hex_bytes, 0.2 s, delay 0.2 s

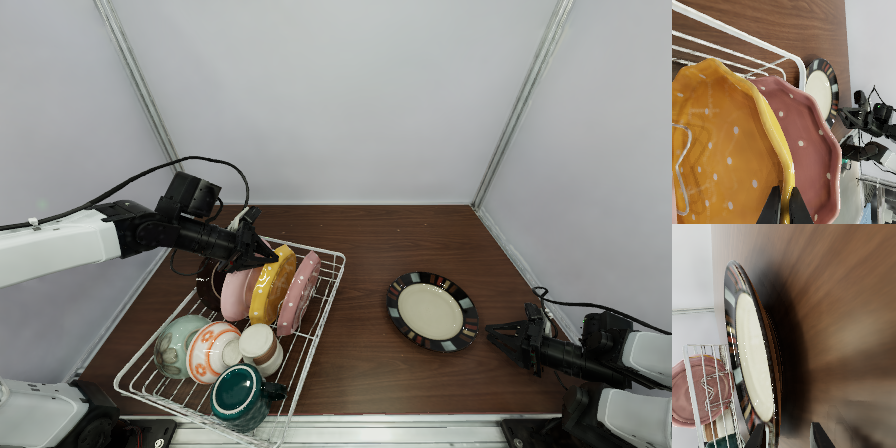R 357 547 273, -67 44 60, 37 90 -25, 25. L -135 383 353, 77 61 21, 64 -75 -15, 5. Camera 582, 0 63 77, 100 0 0

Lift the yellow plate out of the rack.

800800800800800800BA57FE7FD8068108067FFFFF
